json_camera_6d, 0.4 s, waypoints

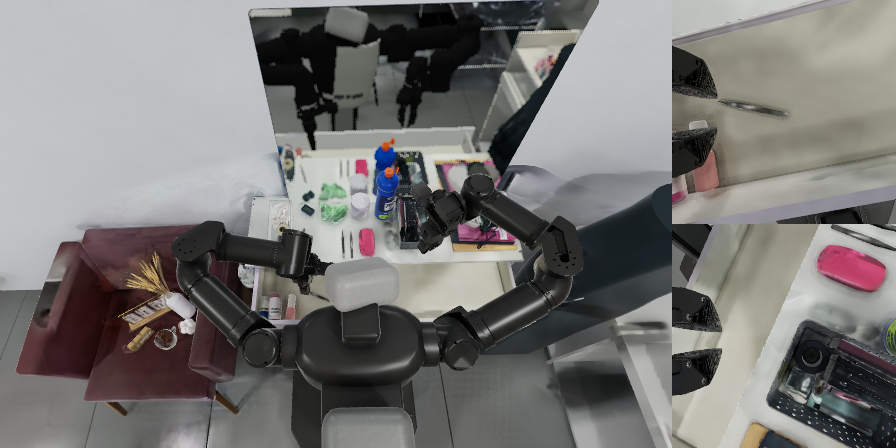R 298 84 1179, 2 50 87, 90 -39 20, 16. L -98 222 1294, 5 49 87, -21 86 -47, 28. Camera 1220, -2 -50 -86
{"right": {"position": [0.298, 0.084, 1.179], "rotation": [-0.440, -0.773, 0.457, 0.898, -0.392, 0.202], "gripper": 0.016}, "left": {"position": [-0.098, 0.222, 1.294], "rotation": [0.977, 0.155, -0.144, -0.205, 0.858, -0.471], "gripper": 0.028}}

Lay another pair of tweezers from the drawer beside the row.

{"right": {"position": [0.298, 0.084, 1.179], "rotation": [-0.440, -0.773, 0.458, 0.898, -0.392, 0.202], "gripper": 0.017}, "left": {"position": [-0.079, 0.263, 1.381], "rotation": [0.924, 0.318, -0.211, -0.381, 0.803, -0.459], "gripper": 0.028}}
